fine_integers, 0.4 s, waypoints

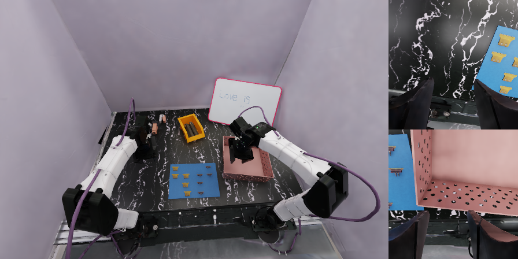R 243 -167 152, 26 1 -97, 0 -100 -1, 49. L 259 261 163, 31 9 -95, 23 -97 -2, 50. Camera -124 68 826, 64 -4 -76, -5 -100 1
24340,-16673,15210,-31044,99,-4076,4942,25891,26122,16350,-30282,-3482,-4939,4981

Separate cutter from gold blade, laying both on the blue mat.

24898,-19047,16423,-31004,-361,-5105,4950,25891,26109,16351,-30286,-3495,-4929,5024
